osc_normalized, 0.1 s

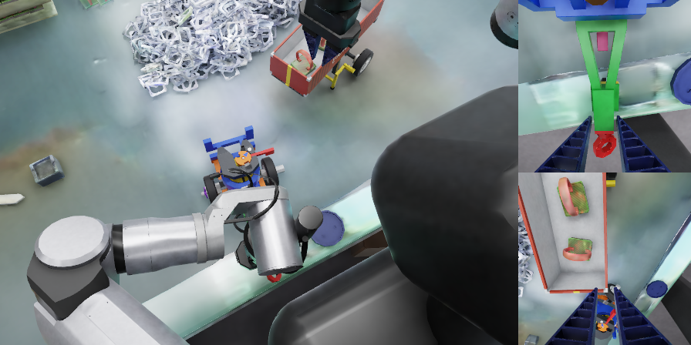R 471 -192 255, 0 -1 -100, -93 -38 0, 23. L 199 73 69, 6 -1 -100, -18 -98 0, 34. Camera 92 151 918, 31 -17 -94, -48 -88 0

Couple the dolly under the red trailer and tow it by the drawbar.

[0.000, 0.000, 0.000, 0.000, 0.000, 0.000, 0.54, 0.000, 0.000, 0.000, 0.000, 0.000, 0.000, 0.44]
